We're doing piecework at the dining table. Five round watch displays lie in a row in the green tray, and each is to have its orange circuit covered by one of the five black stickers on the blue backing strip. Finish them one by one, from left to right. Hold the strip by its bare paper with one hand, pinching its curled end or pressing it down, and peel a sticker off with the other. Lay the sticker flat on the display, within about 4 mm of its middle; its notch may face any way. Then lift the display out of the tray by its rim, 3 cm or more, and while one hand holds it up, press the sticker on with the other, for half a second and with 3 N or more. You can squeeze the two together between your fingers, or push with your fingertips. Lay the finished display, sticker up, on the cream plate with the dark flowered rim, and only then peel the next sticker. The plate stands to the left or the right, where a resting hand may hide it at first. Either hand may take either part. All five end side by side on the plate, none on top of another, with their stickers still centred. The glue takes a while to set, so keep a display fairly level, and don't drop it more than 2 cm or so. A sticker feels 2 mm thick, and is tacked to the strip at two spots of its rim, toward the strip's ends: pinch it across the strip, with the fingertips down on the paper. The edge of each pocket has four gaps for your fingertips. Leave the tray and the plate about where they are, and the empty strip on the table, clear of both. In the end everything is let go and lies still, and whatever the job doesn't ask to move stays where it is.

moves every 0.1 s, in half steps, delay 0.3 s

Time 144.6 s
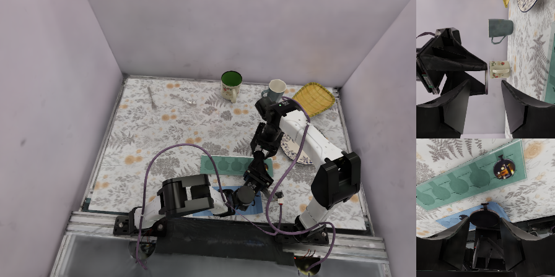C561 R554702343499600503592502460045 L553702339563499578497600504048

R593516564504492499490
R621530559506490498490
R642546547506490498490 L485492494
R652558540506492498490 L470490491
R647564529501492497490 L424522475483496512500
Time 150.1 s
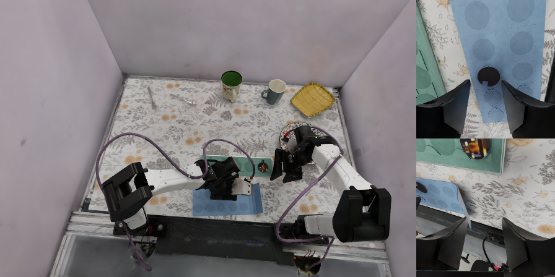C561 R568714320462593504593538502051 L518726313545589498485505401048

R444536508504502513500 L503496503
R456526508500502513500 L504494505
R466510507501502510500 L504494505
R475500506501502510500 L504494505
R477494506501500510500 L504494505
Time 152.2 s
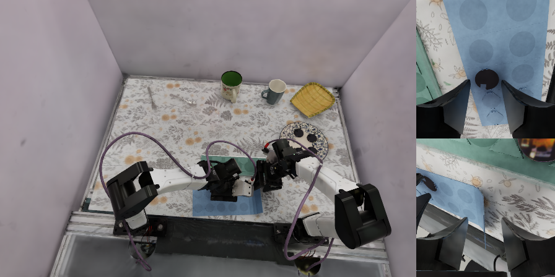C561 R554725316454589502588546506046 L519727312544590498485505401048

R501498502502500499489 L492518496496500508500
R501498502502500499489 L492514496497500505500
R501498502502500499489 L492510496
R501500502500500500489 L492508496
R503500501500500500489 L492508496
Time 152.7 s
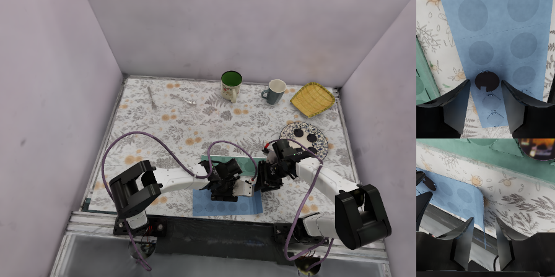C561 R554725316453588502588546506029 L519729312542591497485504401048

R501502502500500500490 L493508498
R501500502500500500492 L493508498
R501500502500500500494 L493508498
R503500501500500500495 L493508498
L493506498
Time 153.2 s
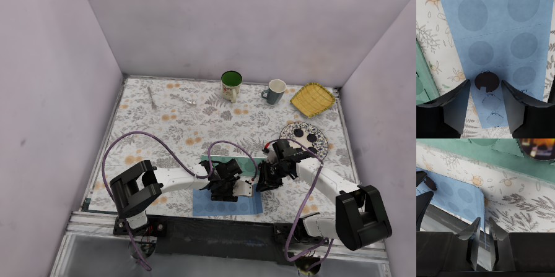C561 R554724316453588503588547506008 L519729312542591497485504401048

L495506497
L495506497
L495504497
L495504497
L495504497
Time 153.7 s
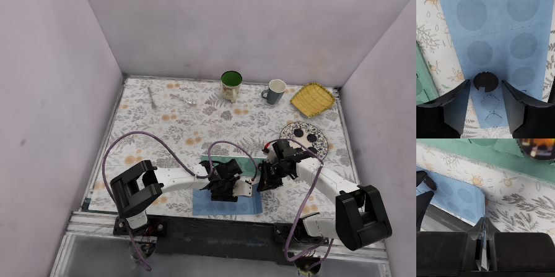C561 R554724316453588503588547506001 L518729312542591497485503401048

L495504497
L495502497
L495502497
L495502497
L495502497
L495502497
L495502497
L495502497
L495502497
L495502497499500503478
L497500499499500503478
L498500501501500502484
L499500503501500502492
L499500503501500502492
L499500503501500502492
L497496503
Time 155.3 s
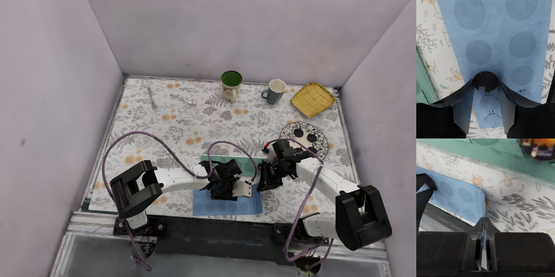C561 R554724316453588503588547507001 L518730312542591496485502401036

L497492503
L497478503499500496490
L498466501497500491490
L499452503496502476490
L502440499494504464490
L499436503494504456490
R503504503 L497440505496504455490
R504506501 L493456504497502465490
R504504501 L497464505497502473490
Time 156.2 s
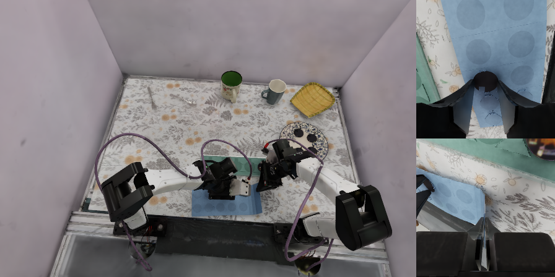C561 R553724315451587502587549507001 L517726311550587495485502401036

L519464506501506477490
L528464508503506478490
L530468507504506480490
L528470508504506482490
L526470508505506484490
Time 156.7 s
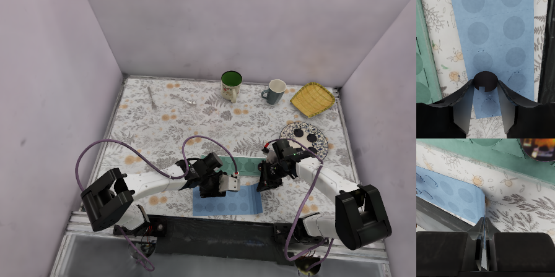C561 R554724316453588502588547507001 L512723312559581493488500401036

L526468508505506484490
L524472509504504486490
L519476506503502489490
L515484506502502493490
L511488507
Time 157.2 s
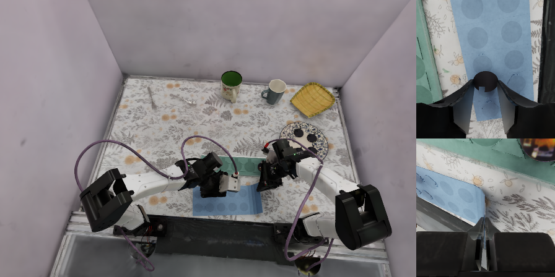C561 R554724316453588502588547507001 L513721312562578492486501401036

L508490506
L506492506
L506494504
L501498504
hold
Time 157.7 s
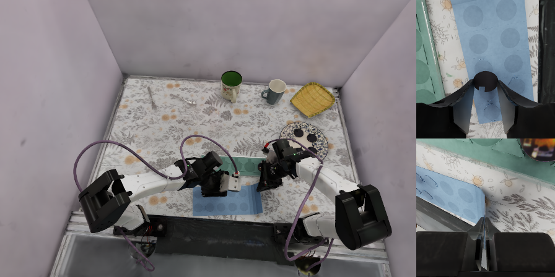C561 R554724316453588502588547507001 L515719312565576492485503401036

hold
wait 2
R500500500500500500540
R500500500500500500540
R499500498500500500540
R497500499500500500514
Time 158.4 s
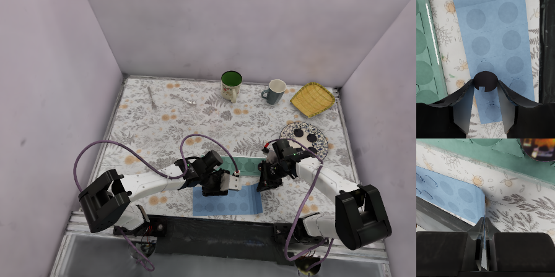C561 R554725316453588503588546507010 L515719312565575492485503401036

R506490492496498499510
R515480482493496498500
R540462489494494494500 L511502507501498504490
R559446501499490492500 L524502515500498506490
R596448535506490481500 L553506533501494516490
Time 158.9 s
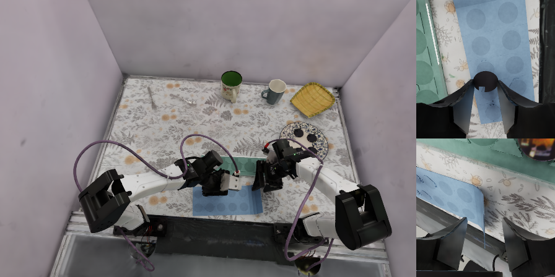C561 R555725314454589501589545506052 L515719312565575492485503401036

R625462551509488470500 L571516548500490525490
R651480561506490460500 L590522556499490534490
R664492563500492456500 L597524556497488537490
R667496565497494454500 L592522554498488539490
R668492568496494455500 L583522546498486539490
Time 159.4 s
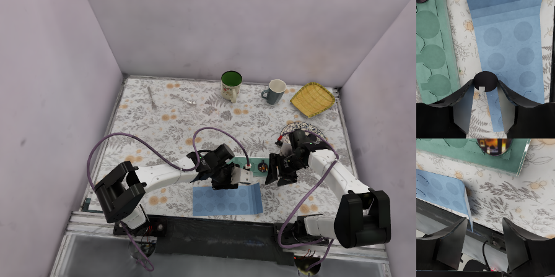C561 R573716323465593505594535504052 L529717321562578495486504401036

R654492565495494460500 L568522539496488537490
R642492560494496464500 L557524532496488537490
R616494546494496470500 L547528528494488534490
R596494535494496477500 L544530525496490531490
R568494526496496482500 L535542518498492526490
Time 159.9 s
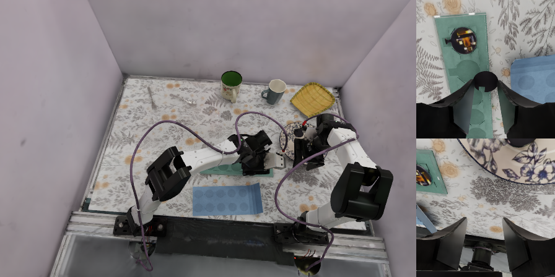C561 R603715338488599506599512500052 L554717335552585498490505401036

R550496517496496487500 L530550513499494522490
R530498509497496491500 L506560498496494520490
R518498504496496495500 L493562492494494521490
R511498503497496497500 L480554484494494519490
R509498503 L485540486497496516490
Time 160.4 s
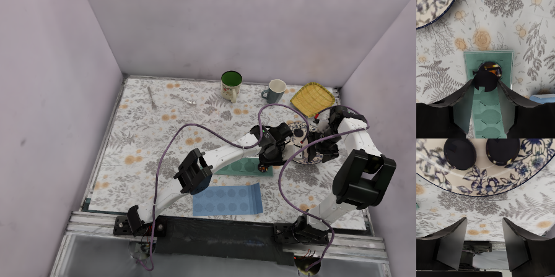C561 R615715344499600505600501499052 L568720344548588501492506400036

R509498503 L487528485497496511490
R507498502 L487526485497496511490
R507500502 L487524487497496511490
L487526487497496511490
L489524487497496511490
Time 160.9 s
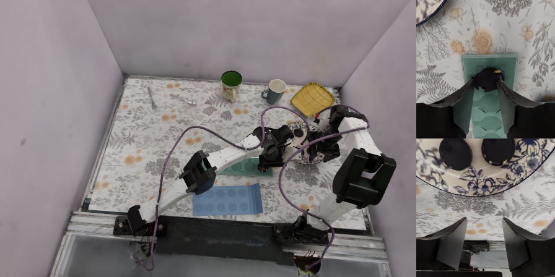C561 R616715344499600505600500500052 L567724343545589500493504400036

L489524487499496511490
L492520488499498509490
L492514490498498507490
L492512494
L494510500
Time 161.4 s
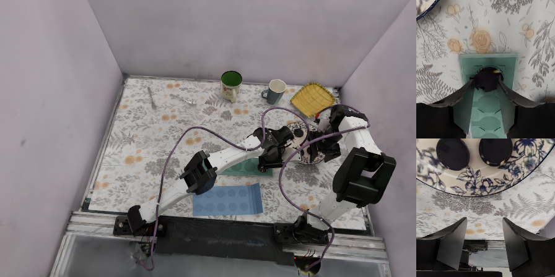C561 R617715344500600504600500501052 L566726342542591501494504400036

L496504501
hold
L501494504
L501494504
L503494503
